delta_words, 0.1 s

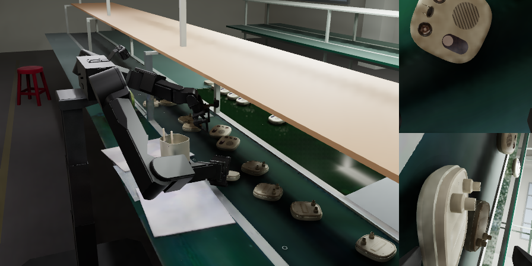R 99 740 1580, 28 41 87, 13 -91 39, 71. L 37 675 1961, 43 89 12, -9 17 -98, 99. Camera 804, 0 34 94, 100 0 0

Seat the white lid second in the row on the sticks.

R left 1 up 36 near 13 tipnear 1 open 1 L right 15 down 13 away 26 tipaway 3 cw 6 tipleft 4 open 1
